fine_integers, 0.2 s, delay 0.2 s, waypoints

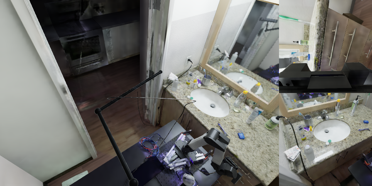R 224 -242 -36, 91 -16 -38, -40 -14 -90, 36. Camera -613 -234 1185, 39 58 -72, 83 -56 0
22422,-24233,-3597,-15759,15270,-12149,3619

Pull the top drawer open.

22750,-28579,-5524,-14897,17151,-12149,3802
